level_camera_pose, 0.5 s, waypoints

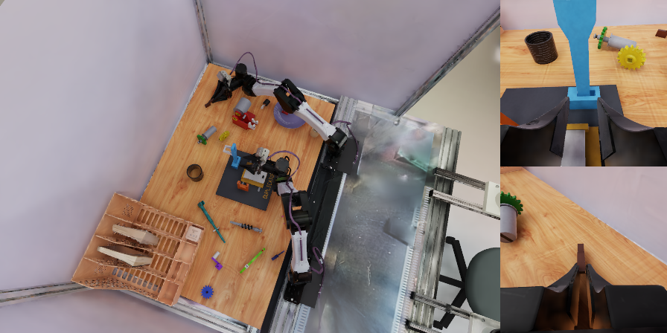R -184 1322 771, -84 1 -55, -55 0 84, 9. L -27 1278 427, -95 0 32, 32 5 95, 34. Camera 1349, 0 95 30, 100 0 0
R454831443416501445445500584009 L493819357405500532532505595034

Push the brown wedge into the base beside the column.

R454821443417501445445500583000
